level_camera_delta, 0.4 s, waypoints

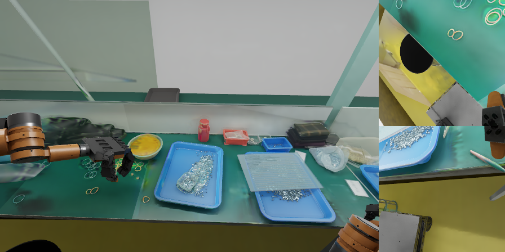R 718 744 331, -28 83 49, -66 -54 53, 42, tips -97 -76 147, -99 -118 150, -76 -137 147, -38 -90 42, -19 -109 34. L -296 618 487, -4 92 -40, 8 40 91, 48, tips -96 74 149, -102 123 152, -77 141 150, -38 91 41, -19 109 34. Base. Camera 1553, 0 59 81, 100 0 0

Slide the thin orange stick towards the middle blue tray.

R485504500500500500499t500500500i500500500m499499500r500500500l500500500 L500500500500500500499t500500500i500500500m500499500r500500501l500500500 B500500500
